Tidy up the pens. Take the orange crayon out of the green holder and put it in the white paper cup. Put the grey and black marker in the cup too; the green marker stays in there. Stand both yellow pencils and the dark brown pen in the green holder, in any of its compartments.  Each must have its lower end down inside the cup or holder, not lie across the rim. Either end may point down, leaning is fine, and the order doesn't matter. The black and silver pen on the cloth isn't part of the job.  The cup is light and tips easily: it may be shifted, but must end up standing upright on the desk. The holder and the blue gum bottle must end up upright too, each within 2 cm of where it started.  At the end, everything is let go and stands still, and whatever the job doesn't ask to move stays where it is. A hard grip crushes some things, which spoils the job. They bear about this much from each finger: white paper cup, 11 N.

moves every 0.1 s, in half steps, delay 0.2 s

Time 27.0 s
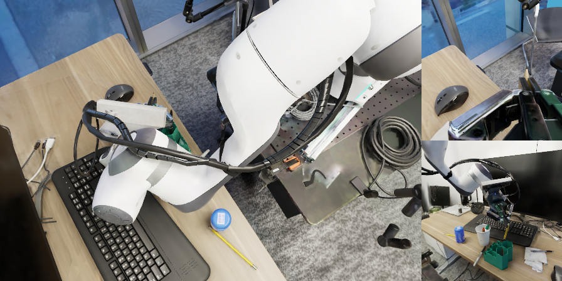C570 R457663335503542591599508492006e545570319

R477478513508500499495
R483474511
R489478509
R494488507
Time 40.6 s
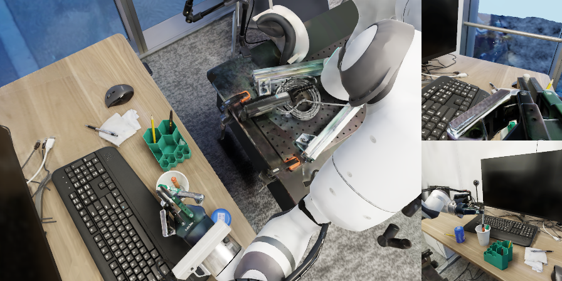C570 R463670278429501571569483570009e567586297

R503572503488506498491
R502548504488506498491
R501532502488506496491
R503522503488506496516
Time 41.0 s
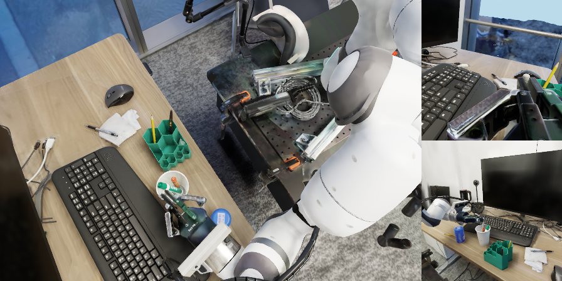C570 R464681279429499570569483570009e566595295

R504518505488506496516
R507520506488506496516
R507520508490506496508
R527502482490504497500
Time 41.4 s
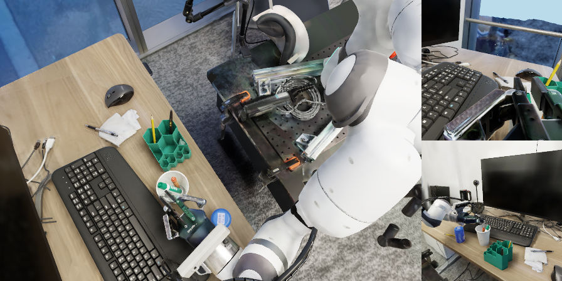C570 R463682278429500570569483570021e565597295

R545482456492502497500
R585478416479502485500
R620474391465502473500
R649480377454500462500
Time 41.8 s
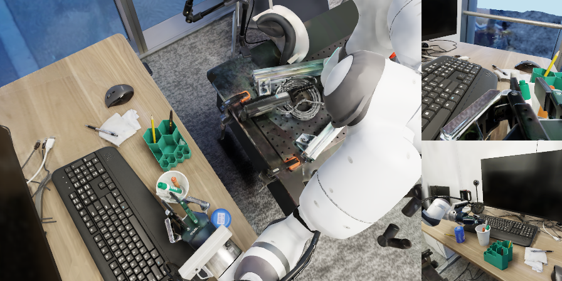C570 R466684275430506571570486570025e566596295

R660486373449498454500
R661508385446496451500
R660528400446494451500
R657560423446494451500
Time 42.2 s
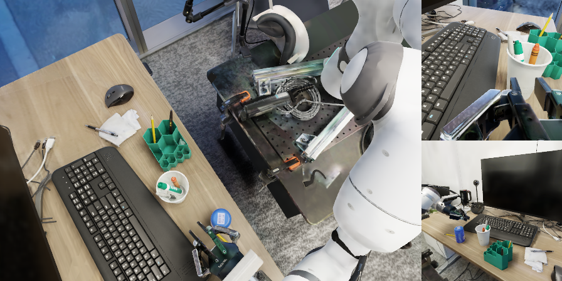C570 R487684255435535567569491572025e570587295

R655584439444494453500
R636592462450496458500
R621590479454498462500
R581558502472500475500
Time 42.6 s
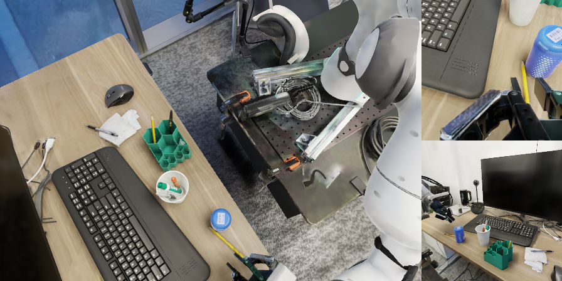C570 R510693237446568550565497576025e571577298

R547528515486500486500
R524504523495500493500
R517496521
R515494522
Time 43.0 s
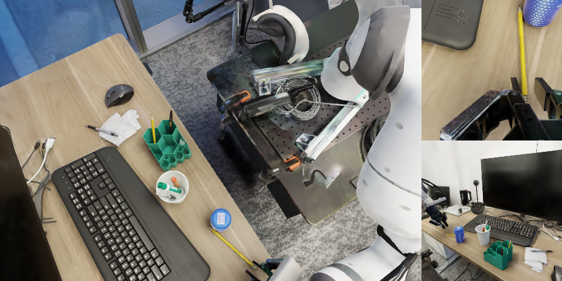C570 R520703233455581538565500576025e568574300

R515494522
R513496521
R509498518
R505500513
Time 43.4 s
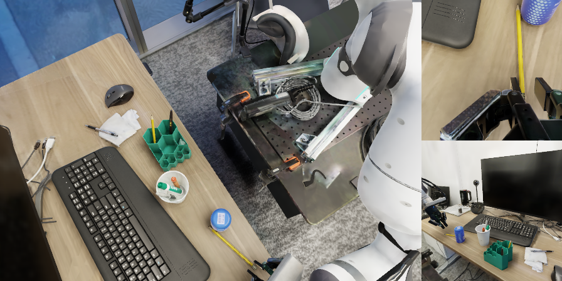C570 R521703234456582537565500576025e568573301

R500502506
hold
R495502498
R495502498
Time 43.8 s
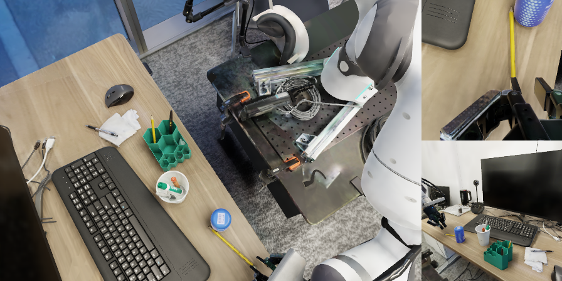C570 R523702236456582537565500576025e569571302

R495502498
R497502497
R498502496
R498502496
R500502496
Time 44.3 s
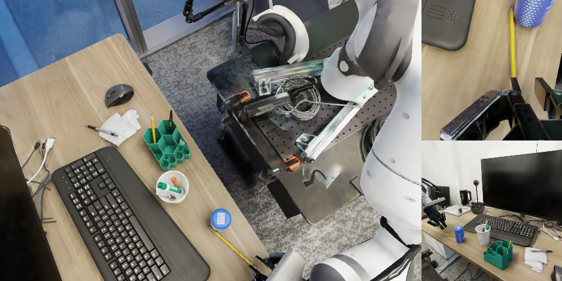C570 R522702236456582537565500576025e568571302

R500502496
R500502496
R493524499
R488546503
R483568505
R479584506
R481566501
R485544495
R489522489
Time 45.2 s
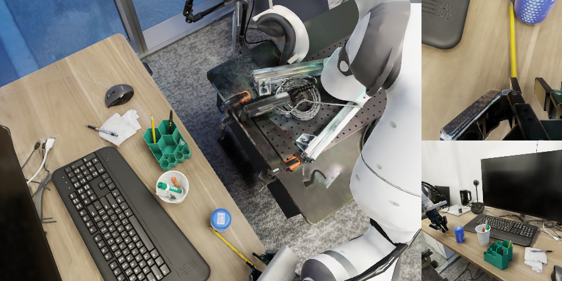C570 R521710238457582538565499576025e567574301

R490508487
R490502487
R494504490
R497510497
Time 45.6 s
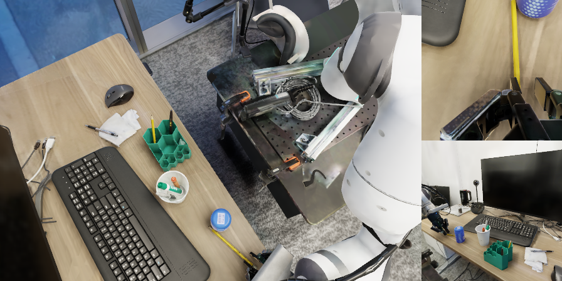C570 R520713238458582538565499576025e567577300

R500514500
R501514502
R499512503
R499508503
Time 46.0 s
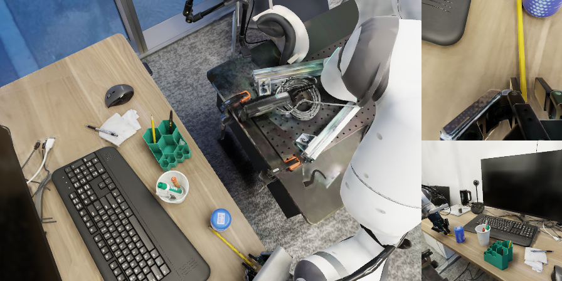C570 R519714237456582537565500576025e567579299

R499508503
R499506503500502500475
R499506503500502500475
R498504501500500500477
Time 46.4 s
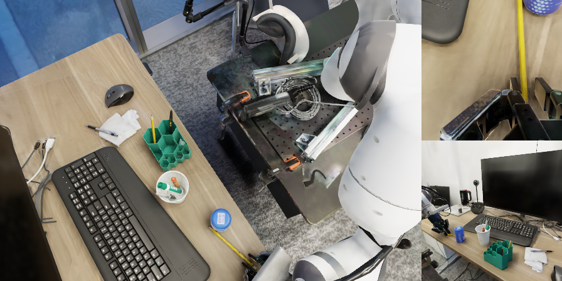C570 R519716237456582537565500576024e566580299

R499504503500500500487
R500462500500498500494
R501422497499496498494
R472380516494482491494
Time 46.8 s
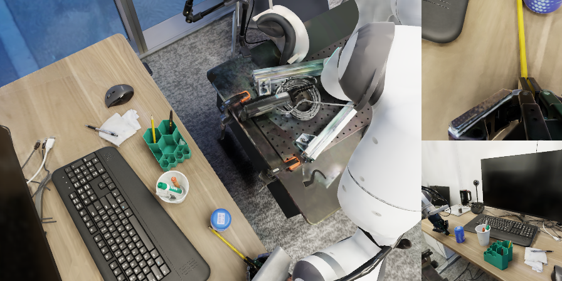C570 R519716237456582537565500576006e566580299

R444346538491468484494
R413340574488456477494
R393348604485448474494
R386362624484448472494
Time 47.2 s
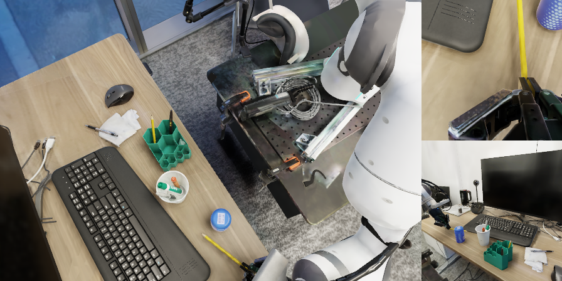C570 R513704234455584530558502581006e565572304

R394376632486448471494
R404382632488454470494
R415384625488462470494
R426386625490476465494
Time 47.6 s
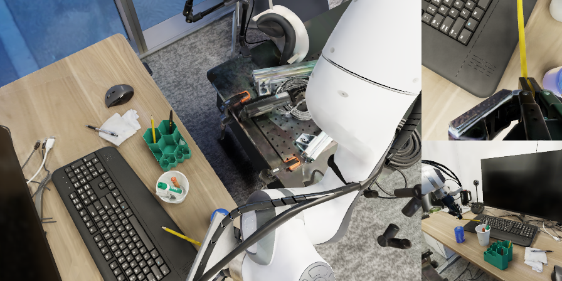C570 R491685247460591513538504592006e557554323

R430386626491486461494
R441394636490500450494
R449400646493512440494
R463418653488520429494
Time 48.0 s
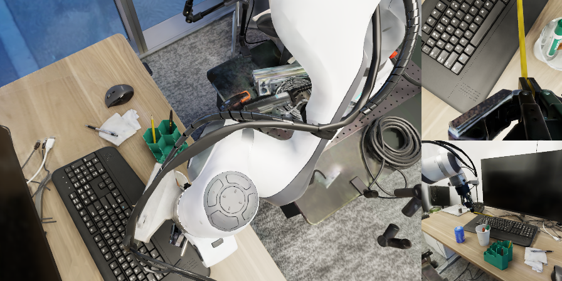C570 R474669264475597504529504596006e553545340

R475432651482526423494
R486456646472528421494
R493474641463530420494
R498492633455530421494
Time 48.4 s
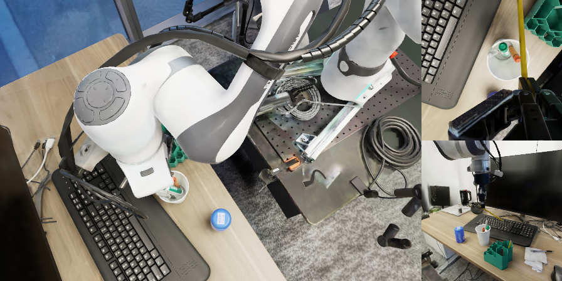C570 R466657290508600502542495590006e549543353

R499504630449532423494
R498508611449528432494
R497506594451524442494
R496500549463514461494
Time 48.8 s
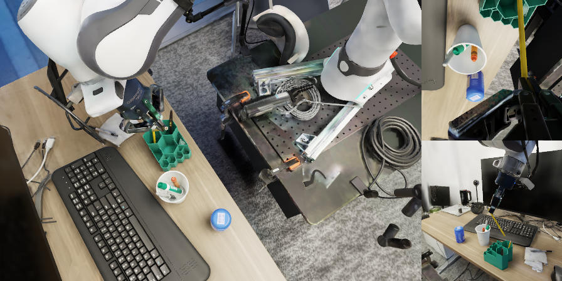C570 R465656315542589481556491582006e541549366

R497492510474506478494
R499482481484500492494
R503476471488496496494
R507472474490496497494
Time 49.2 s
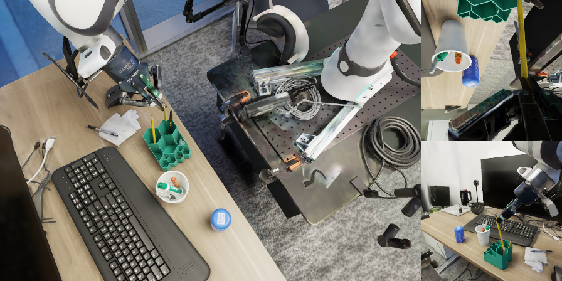C570 R464660327555575464563490577006e533559375

R507474480490496497494
R504482490493498499494
R503490497
R503496501
